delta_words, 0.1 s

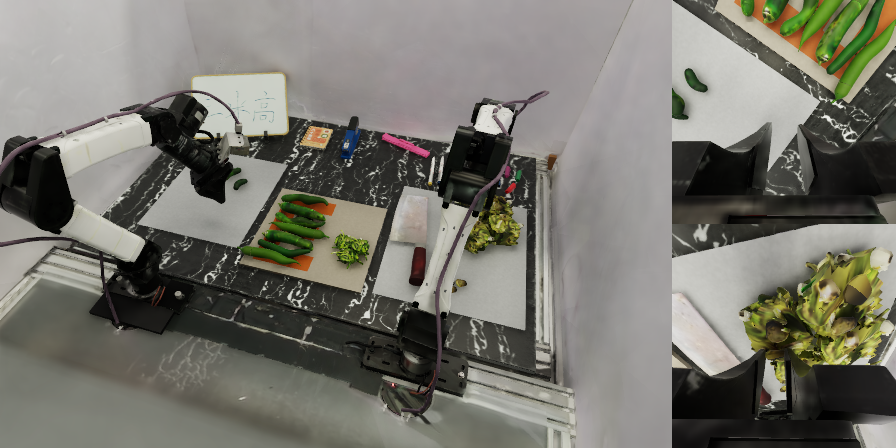R 326 757 796, 7 99 11, 89 -1 -46, 22. L -276 699 773, 55 82 17, 30 0 -96, 28. Camera 829, -1 72 69, 100 1 0

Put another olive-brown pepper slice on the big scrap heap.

R right 3 up 9 away 3 tipaway 1 tipright 1 close 4 L right 0 open 1
